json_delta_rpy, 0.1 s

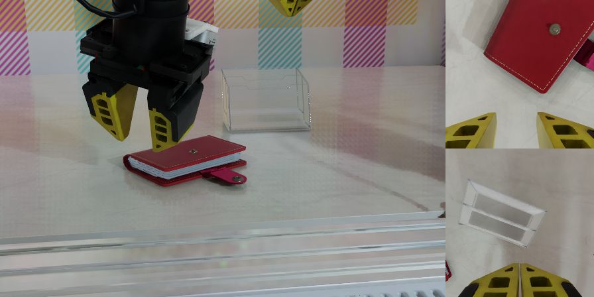R 348 -121 147, 16 1 -99, 39 -92 5, 0. L 137 63 54, 31 9 -95, -42 -88 -22, 30. Camera -373 65 197, 94 -14 -30, -14 -99 0

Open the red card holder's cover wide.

{"left": {"position": {"x": -0.5, "y": -4.0, "z": -2.1}, "rotation": {"roll": 3.6, "pitch": -1.3, "yaw": -2.0}}}
